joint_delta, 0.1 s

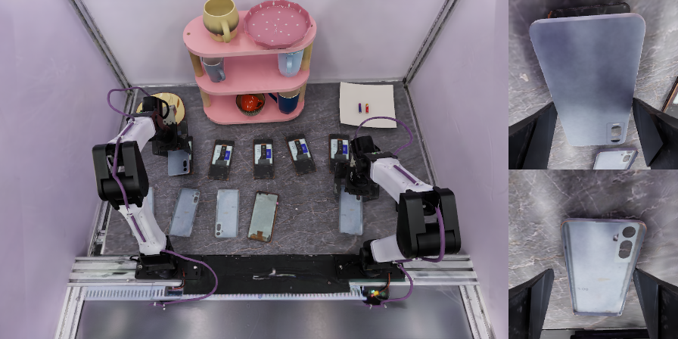R joints 5 83 43 -40 1 13, 224 -276 31, 19 1 -98, -13 -99 -4, 85. L joints 5 112 79 -38 8 0, 401 317 43, 32 -12 -94, 5 -99 15, 80. Camera -166 -2 989, 46 4 -89, 0 -100 -4

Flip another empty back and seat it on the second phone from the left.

R492497495515517500501 L498509512478496492487
